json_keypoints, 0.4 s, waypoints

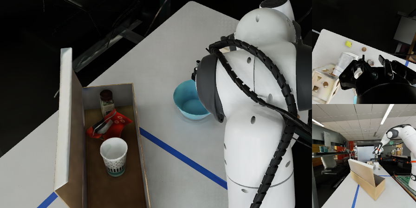R 167 -604 200, -34 -16 -93, -34 94 -4, 57. Camera 3 344 1132, 39 -53 -76, -80 -59 0
{"arm": {"points": [207.6, -585.2, 311.4, 180.3, -640.8, 201.6, 154.3, -568.2, 198.5]}}

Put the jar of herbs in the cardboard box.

{"arm": {"points": [153.7, -654.0, 194.4, 146.9, -693.7, 75.0, 132.9, -618.5, 75.3]}}
